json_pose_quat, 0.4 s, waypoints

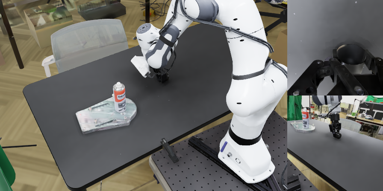R 551 42 26, 0 -28 -96, 100 1 -1, 52. Camera -455 654 1063, 63 -32 -70, -46 -89 0
{"arm": {"position": [0.551, 0.042, 0.026], "rotation": [0.100, 0.696, 0.704, -0.103], "gripper": 0.052}}

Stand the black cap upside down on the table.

{"arm": {"position": [0.548, 0.042, 0.031], "rotation": [0.088, 0.697, 0.705, -0.091], "gripper": 0.011}}
